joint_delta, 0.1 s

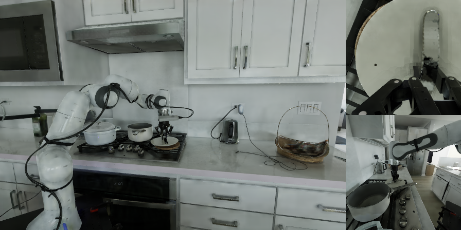R joints 8 25 11 -87 -5 111 -55, 647 201 97, -1 -1 -100, -96 27 0, 22. Camera 47 -817 473, 55 82 -17, 83 -56 -1

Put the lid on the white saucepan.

R530500509635499367527479
